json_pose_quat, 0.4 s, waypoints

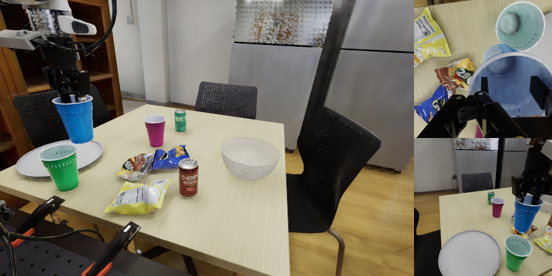R 391 172 247, 3 -1 -100, 11 99 -1, 53. Camera -8 -325 420, 86 26 -43, 31 -95 4
{"arm": {"position": [0.391, 0.172, 0.247], "rotation": [0.013, 0.053, 0.998, -0.005], "gripper": 0.053}}

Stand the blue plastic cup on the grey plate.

{"arm": {"position": [0.394, 0.241, 0.256], "rotation": [-0.001, 0.065, 0.998, 0.000]}}
